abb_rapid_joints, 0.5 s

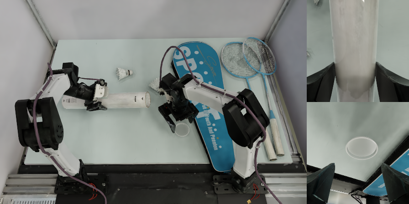R joints 40 108 78 -58 -3 9, 234 -91 54, 0 5 -100, 51 -86 -5, 82. L joints 5 99 68 -57 50 104, 327 226 99, 10 -77 -63, -97 7 -23, 63. Camera -183 3 947, 51 2 -86, 0 -100 -2
T_ROB_R: MoveAbsJ [39.8,108.4,78.0,-58.2,-2.6,9.1], vmax, fine, tool0;
T_ROB_R: g_MoveTo 81.8;
T_ROB_L: MoveAbsJ [5.5,98.9,68.0,-56.9,50.2,104.3], vmax, fine, tool0;
T_ROB_L: g_MoveTo 63.4;

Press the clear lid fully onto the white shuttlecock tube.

T_ROB_R: MoveAbsJ [40.1,110.0,78.2,-60.0,-0.7,10.4], vmax, fine, tool0;
T_ROB_R: g_MoveTo 81.9;
T_ROB_L: g_MoveTo 47.8;
